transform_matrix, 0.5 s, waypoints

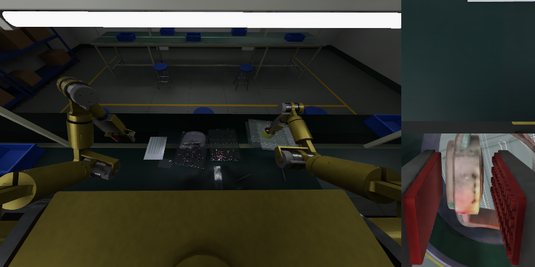R 611 -580 68, 24 -11 -96, -88 40 -27, 24. L 406 435 267, 0 2 -100, -2 -100 -2, 83. Base. Camera 63 1 836, 57 -1 -83, -1 -100 0
right matrix: -0.413 -0.878 0.243 0.611 -0.911 0.398 -0.111 -0.580 0.001 -0.267 -0.964 0.068; gripper: 0.024
left matrix: 1.000 -0.019 -0.003 0.406 -0.019 -1.000 0.019 0.435 -0.003 -0.019 -1.000 0.267; gripper: 0.083
base: 0.000 0.000 0.000

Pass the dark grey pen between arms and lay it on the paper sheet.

right matrix: -0.418 -0.876 0.239 0.605 -0.908 0.403 -0.111 -0.578 0.001 -0.263 -0.965 0.084; gripper: 0.023
left matrix: 1.000 -0.018 -0.003 0.406 -0.018 -1.000 0.020 0.435 -0.003 -0.020 -1.000 0.267
base: 0.000 0.000 -0.001
